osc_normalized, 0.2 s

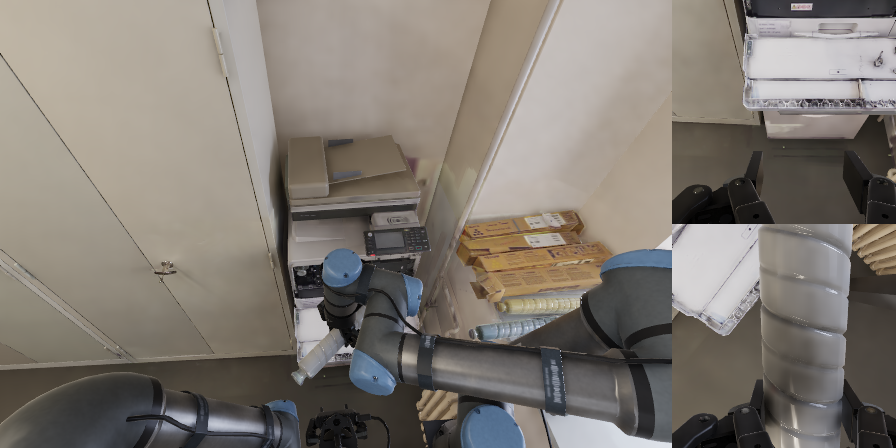R 250 -13 189, 0 0 -100, -73 -68 0, 49. L 102 11 79, 71 4 -71, 5 -100 0, 57. Camera -106 16 983, 69 -3 -72, -5 -100 0

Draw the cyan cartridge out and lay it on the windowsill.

[0.019, -0.014, 0.000, 0.000, 0.000, -0.006, 0.79, 0.000, 0.000, 0.000, 0.000, 0.000, 0.000, -0.31]
